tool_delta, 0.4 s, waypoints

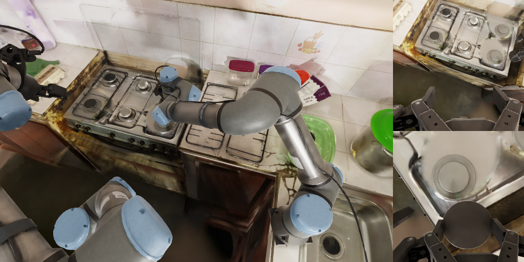R -148 925 715, -5 100 6, 72 0 69, 76. L -489 521 482, -3 88 48, 100 1 5, 88. Camera 956, -2 83 55, 100 2 0

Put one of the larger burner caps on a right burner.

R517472522500500499486
